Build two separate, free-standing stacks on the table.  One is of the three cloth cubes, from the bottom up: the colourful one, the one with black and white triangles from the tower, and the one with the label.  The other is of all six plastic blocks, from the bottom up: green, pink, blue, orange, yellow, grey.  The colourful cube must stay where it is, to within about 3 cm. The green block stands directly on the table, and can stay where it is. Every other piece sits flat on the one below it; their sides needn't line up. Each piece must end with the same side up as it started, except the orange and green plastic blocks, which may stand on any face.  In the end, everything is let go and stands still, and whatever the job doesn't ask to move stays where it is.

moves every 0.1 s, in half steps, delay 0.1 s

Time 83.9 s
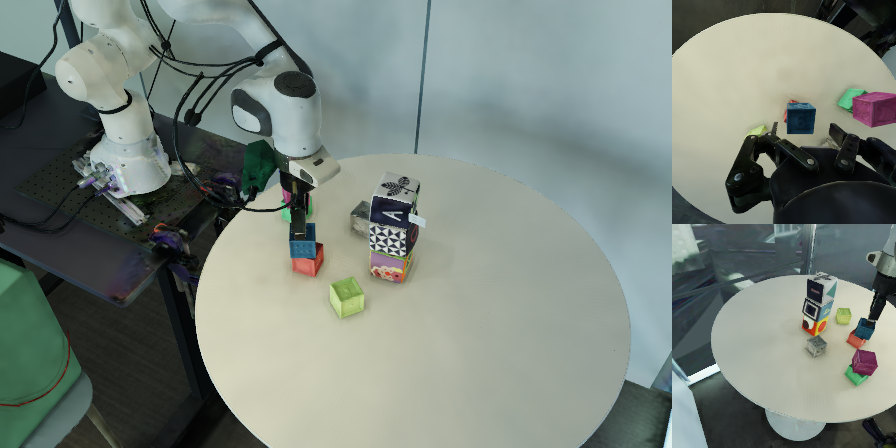C545 R476749495499600500499500600087e397617552

hold
hold
R500498504
R501498506
R501500506
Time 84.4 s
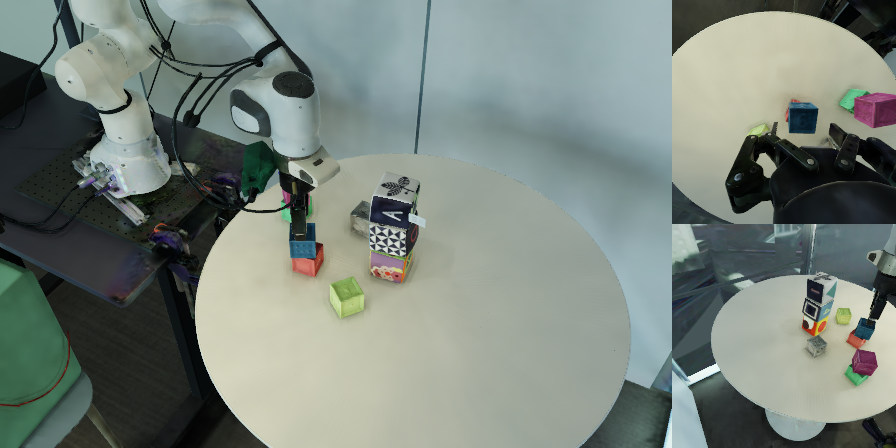C545 R476749494499600500498500600087e397617552

R500500504
hold
hold
hold
hold
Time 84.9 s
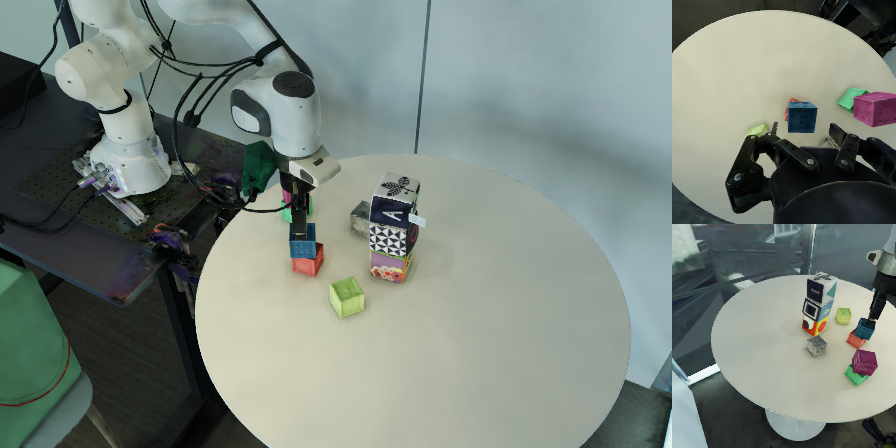C545 R476749495500600500498500600087e397617552

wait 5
R498508501
R498518501
R498534501500498500500
R500548500
R504556498
R505562497
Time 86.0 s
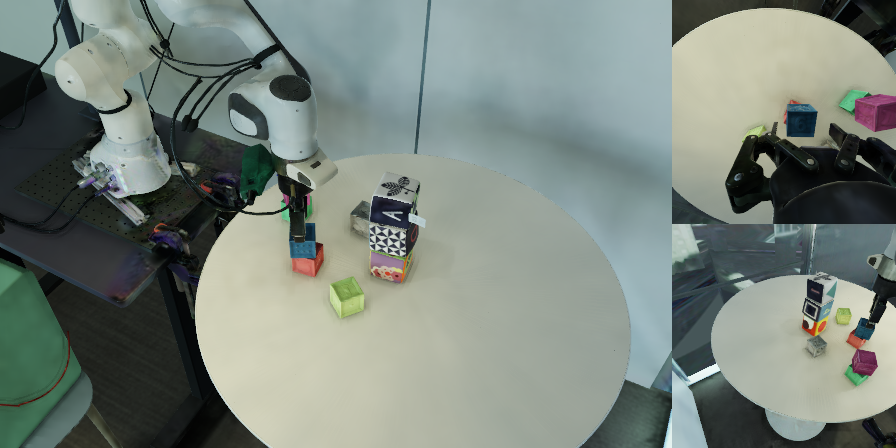C545 R475752495500600500498500600087e397617551

R507556497
R509548496
R509536496
R509526496
R509518496
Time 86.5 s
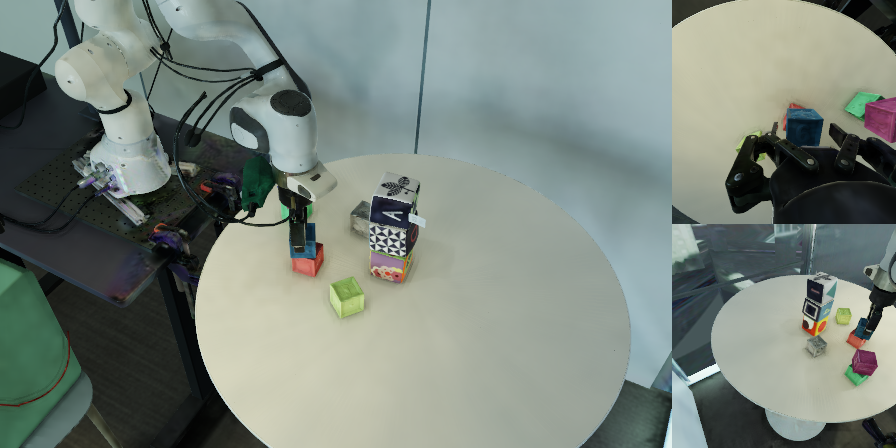C545 R475759496500600500497500600087e401619549

R509514496
R509514496
R509514496
R508512494500500500460
R508508494500500500460
R506504495500500500460
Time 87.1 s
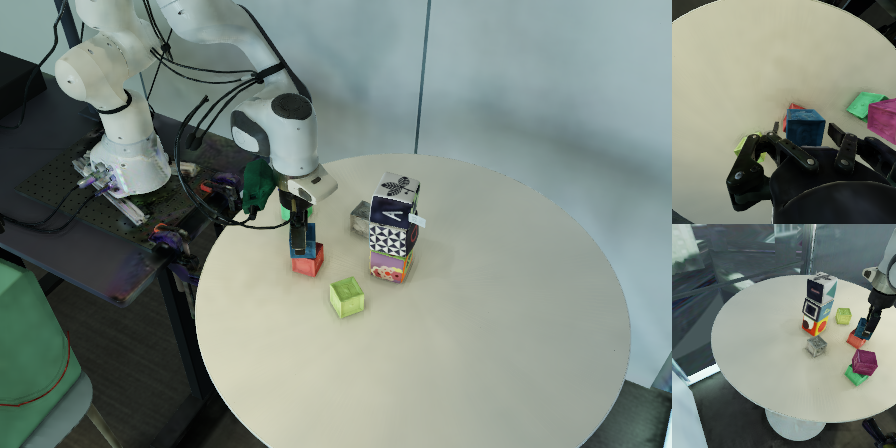C545 R475761496500600500497500600080e402620548

R505502496500500500460
R502500499500500500460
R500498500500500500460
R500498500500500500460
R498498501500500500460
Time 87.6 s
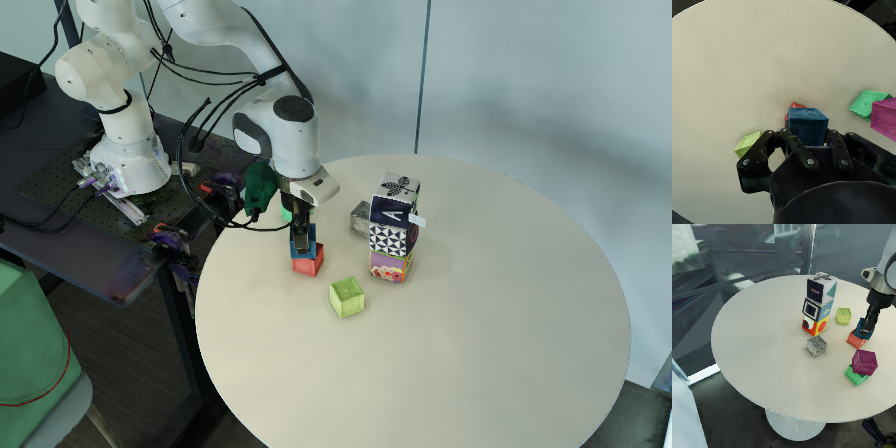C545 R476761495500600500497500600051e403621547

R498498501500500500460
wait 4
R498478501
R498456501
R496416520
R487380542
R476370589
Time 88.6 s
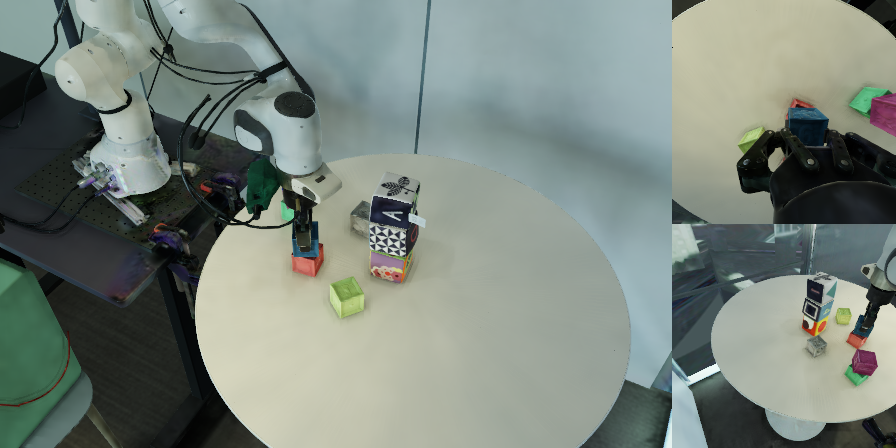C545 R478758494501600499497501600050e401619549

R465372627
R454404664
R443436684
R439470670500504504490
R440492648500504504490
